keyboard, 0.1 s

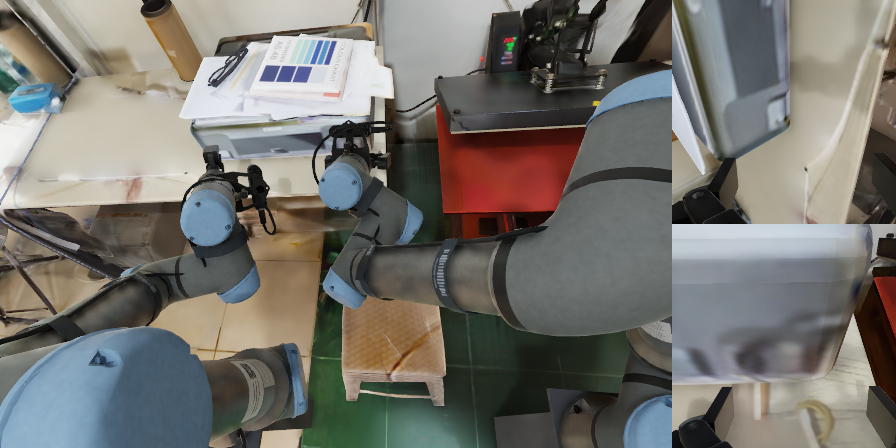R -46 714 582, 9 65 75, 100 -2 -9, 88. L -356 623 489, -31 60 73, -3 77 -64, 88. Camera 936, -13 87 48, 99 15 0

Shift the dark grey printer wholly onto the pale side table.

R> r3 s5 x1
